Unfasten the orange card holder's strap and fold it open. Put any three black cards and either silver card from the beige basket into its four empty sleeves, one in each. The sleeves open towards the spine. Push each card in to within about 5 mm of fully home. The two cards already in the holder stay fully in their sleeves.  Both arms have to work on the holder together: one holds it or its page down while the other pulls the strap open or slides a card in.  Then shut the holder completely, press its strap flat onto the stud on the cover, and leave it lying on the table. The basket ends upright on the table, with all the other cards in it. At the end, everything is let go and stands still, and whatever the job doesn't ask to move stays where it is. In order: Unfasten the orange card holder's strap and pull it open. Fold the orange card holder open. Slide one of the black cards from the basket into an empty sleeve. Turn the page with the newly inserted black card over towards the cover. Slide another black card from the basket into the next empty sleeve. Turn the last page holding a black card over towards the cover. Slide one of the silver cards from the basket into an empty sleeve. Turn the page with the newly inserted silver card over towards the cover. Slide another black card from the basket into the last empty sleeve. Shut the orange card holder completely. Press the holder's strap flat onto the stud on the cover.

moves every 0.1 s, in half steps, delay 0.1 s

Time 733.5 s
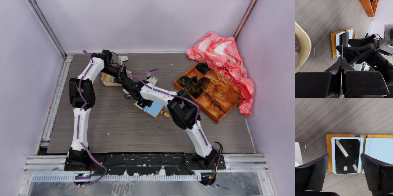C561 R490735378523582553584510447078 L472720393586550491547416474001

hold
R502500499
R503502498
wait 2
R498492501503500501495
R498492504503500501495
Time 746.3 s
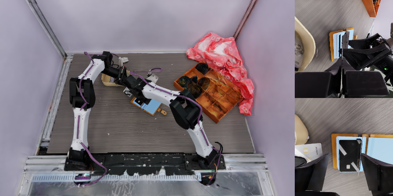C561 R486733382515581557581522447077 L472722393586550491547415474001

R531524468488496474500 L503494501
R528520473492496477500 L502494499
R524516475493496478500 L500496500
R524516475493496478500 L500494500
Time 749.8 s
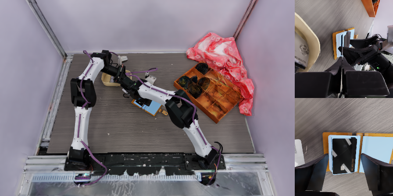C561 R489736379525582552585507448078 L470722395586550490546415473000

R494496509503502505500 L500494500
R494494509504502507500 L500494500
R493494507504502507500 L500494500
R493496507504502507500 L500494500
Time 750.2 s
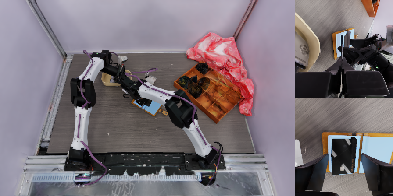C561 R489736379525582552585507448078 L470722395586550490546415473001

R493496504503502505500 L500494500
R497496502 L500496500
L500496500
L500496500
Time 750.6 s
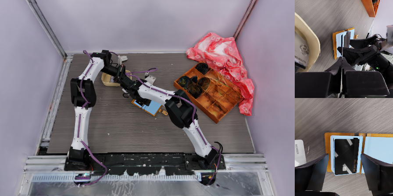C561 R488736380524581553585509448078 L470722395586550490546415473000

L500496500
L500496500
L500496500
L500496500
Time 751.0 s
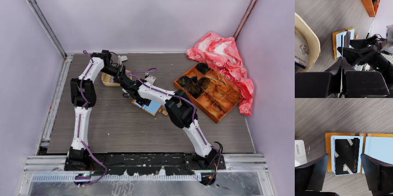C561 R488736380524581553584510447078 L470722395586550490546415473001

L500496500
L500496500
R500496500 L500496500
R500496500 L500496500
R500494500 L500496500
R500492500 L501496502
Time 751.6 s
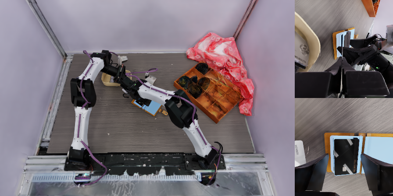C561 R488737380524581553584510447078 L470722395586550490546415473000

R500492500498498501495 L501496502
R500492500498498501495
R500492500498498501494
R500492500499500503494
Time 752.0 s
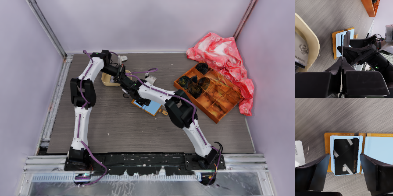C561 R488737380524581553584510447073 L470722395586550490546415473001

R500492500499500503494
R500494500498500501494
R500494500498500501494
R500494500500500500494
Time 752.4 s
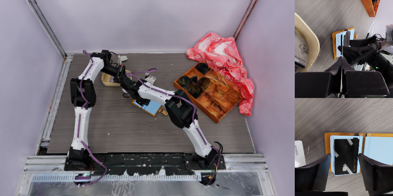C561 R488736380524581553584510447064 L470722395586550490546415473001

R498494501501500502494
R498494501501500502494
R498494501501500502495
R500496500500500500494
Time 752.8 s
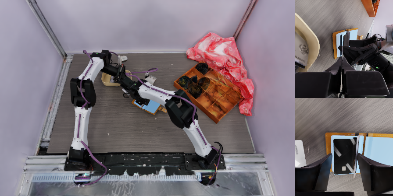C561 R488736380523582553584510447060 L470722395586550490546415473001

R501498502500500500494
R501498502500500500495
R499498503500500500495
R499498503500500500507
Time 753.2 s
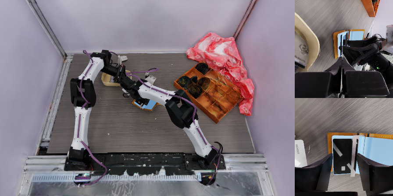C561 R488736380523582553584510447058 L470722395586550490546415473000

hold
hold
hold
hold
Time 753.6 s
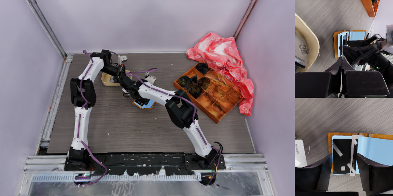C561 R488736380523582553584510447057 L470722395586550490546416473001

hold
hold
hold
hold
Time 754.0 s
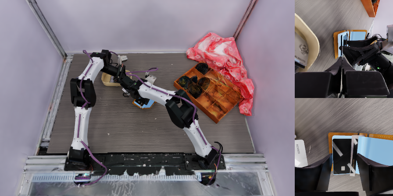C561 R488735380523582553584510447057 L470722395586550490546416473001

hold
R500500500505500508500
R502496499511500517500
R505494497515500523500
R502488499519500529500
R493486504522498534500
R487488506523498535500
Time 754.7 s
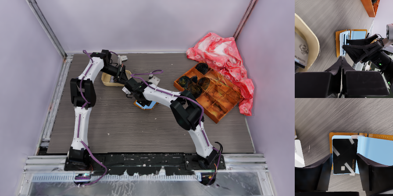C561 R490734379516580558582522447057 L470722395586550490546416473001

R487492506523498535500
R485490507524498537500
R484488508524498537500
R484486508525498539500
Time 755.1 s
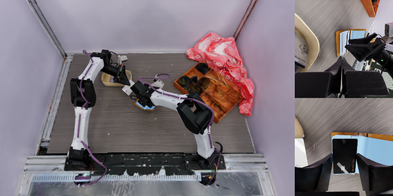C561 R491733378505576564578537450057 L470722395586550490546416473001

R482488509520498530500
R480490510514498522500
R479492511508498516500
R483496506506498513500
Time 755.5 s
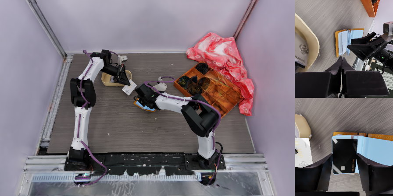C561 R491732379498572569575547453057 L470722395586550490546416473001

R488500503504498509500
R489500502505498508500
R493502500504498507500
R494502499
